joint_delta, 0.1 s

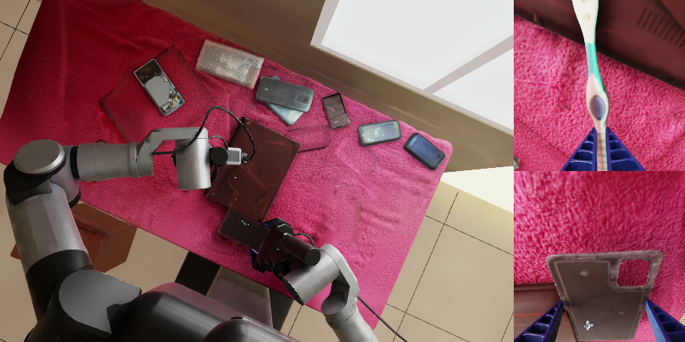R joints -11 -26 46 -124 -33 84 60, 161 8 42, -4 36 -93, -100 4 5, 72. L joints -39 57 -55 -113 49 87 94, 287 249 43, 4 10 -99, -92 -39 -8, 9. Camera 276 60 1075, 4 3 -100, 42 -91 -1

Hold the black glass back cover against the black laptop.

R500500500500500500500487 L508492483462483520475491
